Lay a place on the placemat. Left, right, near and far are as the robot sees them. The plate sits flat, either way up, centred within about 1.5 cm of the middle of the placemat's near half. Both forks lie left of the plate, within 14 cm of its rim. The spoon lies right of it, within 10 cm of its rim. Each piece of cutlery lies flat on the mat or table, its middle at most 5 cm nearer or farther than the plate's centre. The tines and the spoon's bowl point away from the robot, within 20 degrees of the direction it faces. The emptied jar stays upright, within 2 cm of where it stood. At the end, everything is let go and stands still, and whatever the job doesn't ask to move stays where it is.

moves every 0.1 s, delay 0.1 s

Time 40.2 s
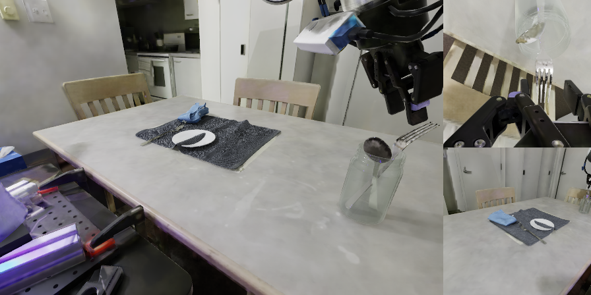C526 R568526328547588499506498600044e441411334

hold
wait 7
R506512502
R513525504499501501500
R514524503
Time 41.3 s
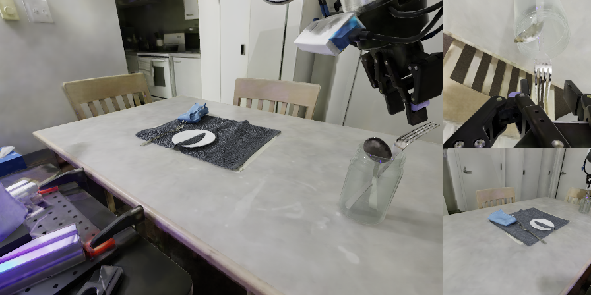C526 R568526329547588499506498600044e441412334

R518529501
R521532501
R519527500
R517522499
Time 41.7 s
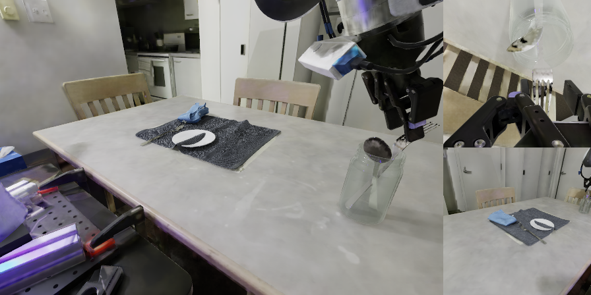C526 R571534330546589498507498600044e447416336

R513513499
R509506500
R506502501
R504500501
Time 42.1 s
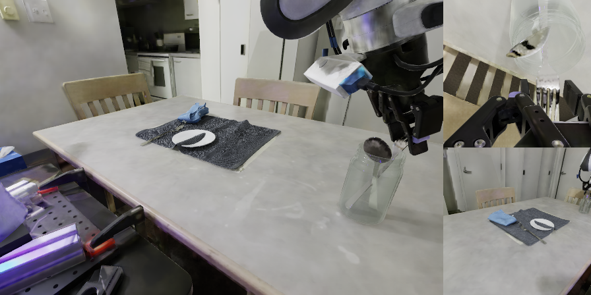C526 R574538329546589497507499600044e451420337

R504500501
R503500500
R503501500499500500460
R502501500499501500460
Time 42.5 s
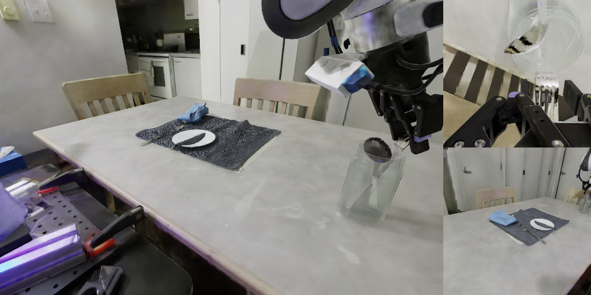C526 R575538330546589498507499600042e451420337

R501501500499501500460
R500501499500501500470
R499500499500501500477
R499500499500501500477
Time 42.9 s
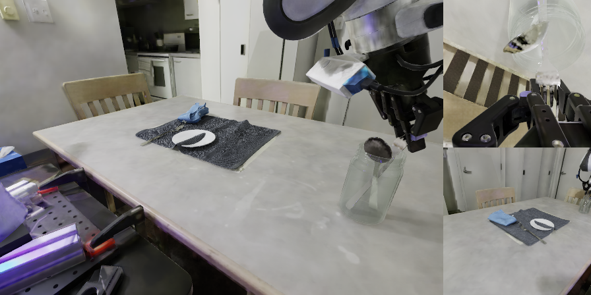C526 R575538330547588497507499600023e451421338

R499500499500501500477
hold
hold
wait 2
R496496501499500497490
